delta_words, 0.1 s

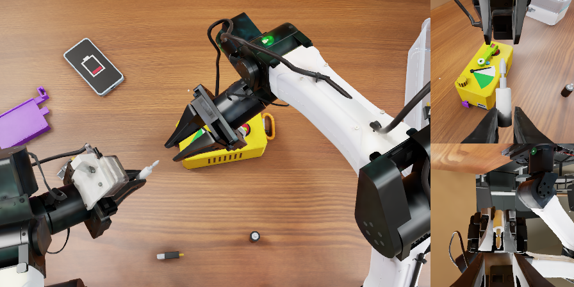R -48 689 217, -79 34 -51, 54 0 -84, 21. L -111 716 178, 77 44 46, 53 -3 -85, 10. Camera 906, 1 95 31, 100 -1 0

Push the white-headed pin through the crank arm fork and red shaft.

R right 8 down 6 near 1 tipaway 4 ccw 2 close 1 L up 29 away 1 tipaway 0 close 10
